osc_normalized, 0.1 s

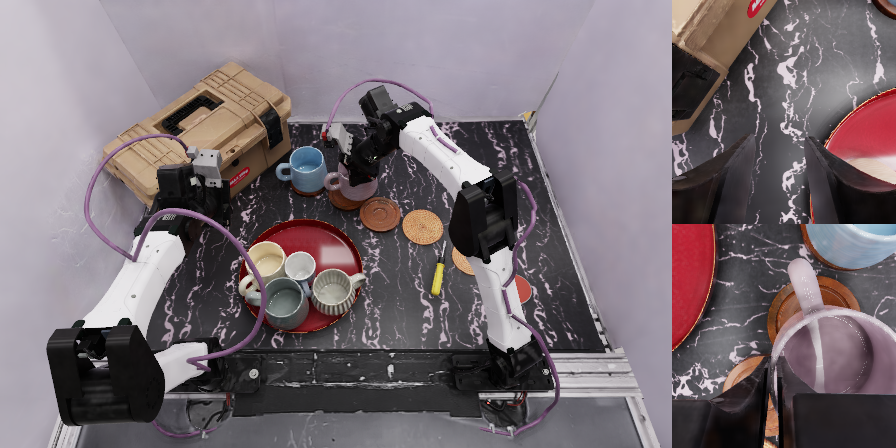R 435 1 122, 5 64 -77, 99 -14 -5, 6. L 336 305 149, 76 -5 -65, -7 -100 0, 35. Camera -126 22 852, 51 2 -86, 0 -100 -3

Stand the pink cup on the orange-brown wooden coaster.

[0.000, 0.001, -0.023, 0.004, 0.002, 0.000, 1.00, 0.000, 0.000, 0.000, 0.000, 0.000, 0.000, 0.22]
